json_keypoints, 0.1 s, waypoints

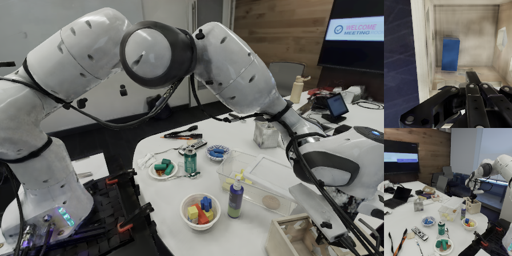R 603 -418 127, 0 1 -100, 35 94 1, 1. Camera 136 -516 652, 45 77 -46, 86 -51 -2
{"arm": {"points": [602.9, -419.3, 246.9, 599.0, -428.1, 126.9, 606.2, -408.5, 127.0]}}

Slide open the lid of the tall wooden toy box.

{"arm": {"points": [604.6, -420.1, 246.8, 600.8, -429.2, 126.8, 607.6, -410.4, 126.8]}}
